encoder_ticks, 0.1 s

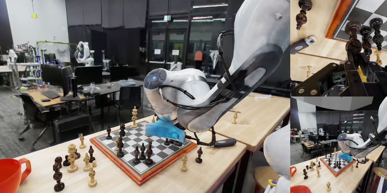R joints -26 -26 39 -158 -42 135 112, 401 -56 120, 19 -67 -72, 95 32 -5, 14. Camera 38 477 419, 71 -66 -25, -67 -74 4
1749,1749,2487,252,1570,3585,3318,14

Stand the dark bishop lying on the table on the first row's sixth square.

1715,1796,2512,278,1551,3586,3387,0
